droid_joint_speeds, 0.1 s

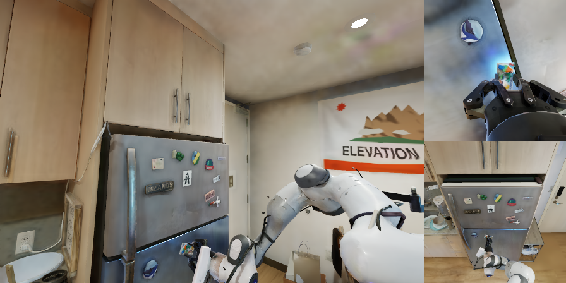R joints -57 64 51 -118 151 123 -103, 734 21 268, 99 13 0, 5 -36 93, 46. Camera 19 541 709, 73 -68 10, -68 -73 1

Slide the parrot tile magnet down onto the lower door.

[0.23, 0.27, -0.09, 0.32, -0.04, -0.01, -0.03, 0.73]
